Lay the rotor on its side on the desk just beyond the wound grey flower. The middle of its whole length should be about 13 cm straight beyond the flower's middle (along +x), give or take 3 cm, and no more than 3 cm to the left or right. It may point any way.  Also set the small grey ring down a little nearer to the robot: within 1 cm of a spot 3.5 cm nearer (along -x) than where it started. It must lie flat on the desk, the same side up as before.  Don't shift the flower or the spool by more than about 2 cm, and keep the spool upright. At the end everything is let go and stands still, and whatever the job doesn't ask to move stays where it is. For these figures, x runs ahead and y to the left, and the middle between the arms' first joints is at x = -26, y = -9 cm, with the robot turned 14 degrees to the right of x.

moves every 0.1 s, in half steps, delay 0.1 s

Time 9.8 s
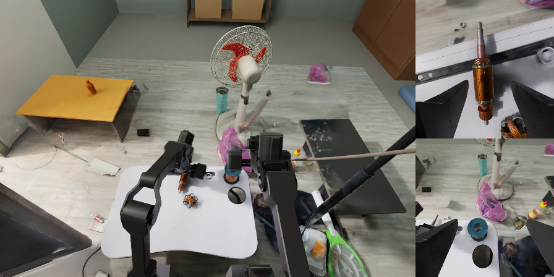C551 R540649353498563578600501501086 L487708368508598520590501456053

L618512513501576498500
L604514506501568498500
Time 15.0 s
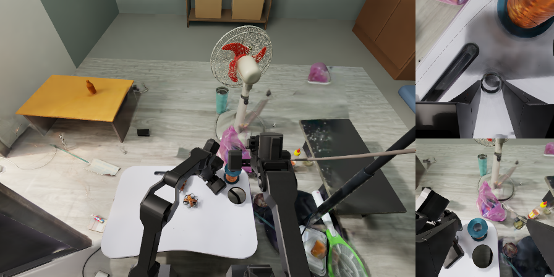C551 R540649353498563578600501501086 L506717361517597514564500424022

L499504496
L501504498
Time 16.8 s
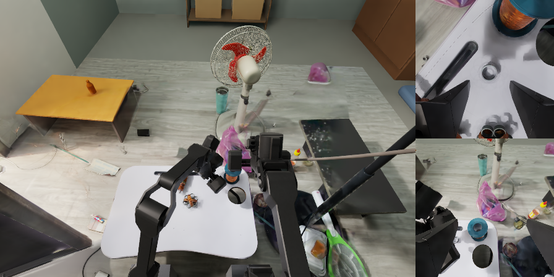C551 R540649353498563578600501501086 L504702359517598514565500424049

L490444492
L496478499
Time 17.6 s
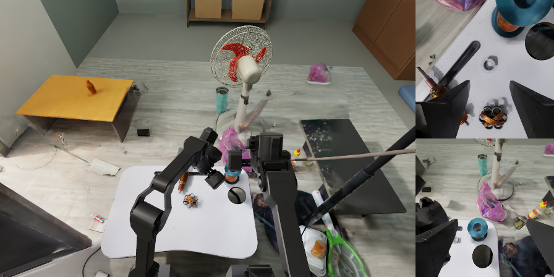C551 R540649353498563578600501501086 L503697358517597514565500424049

hold
hold
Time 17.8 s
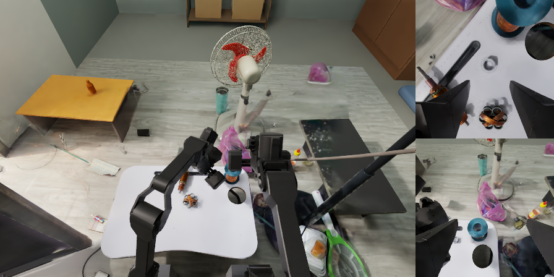C551 R540649353498563578600501501086 L503697358517597514565500424049

hold
hold
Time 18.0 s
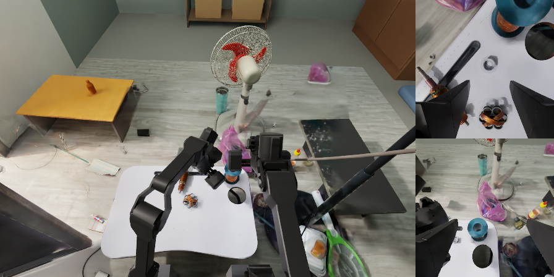C551 R540649353498563578600501501086 L503697358517597514565500424049

hold
hold
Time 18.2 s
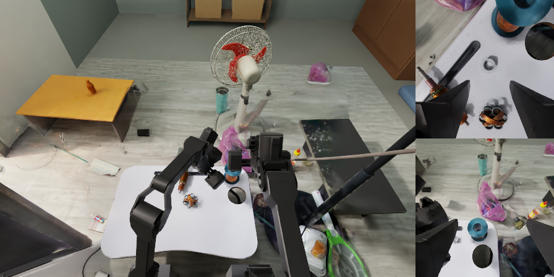C551 R540649353498563578600501501086 L503697358517597514565500424049

done
